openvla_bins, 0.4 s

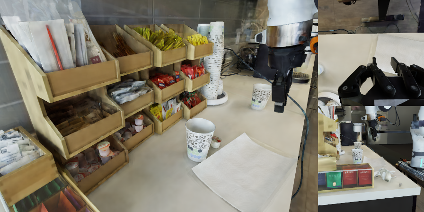R 344 -2 494, 20 89 42, -64 44 -63, 42. Camera 386, -1 -90 -43

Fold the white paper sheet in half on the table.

134 162 152 131 135 150 120
